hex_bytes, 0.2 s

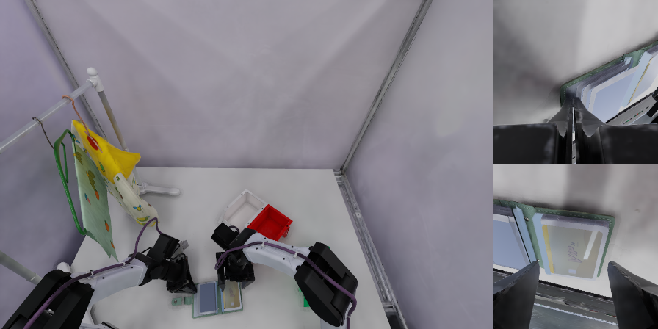R -23 851 237, -19 98 -5, 97 19 16, 65. L -158 877 233, 54 84 9, 82 -54 16, 0. Camera 893, 2 73 68, 100 -3 0

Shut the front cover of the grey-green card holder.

7F77FC8018008008003B0800800800800800800FFF
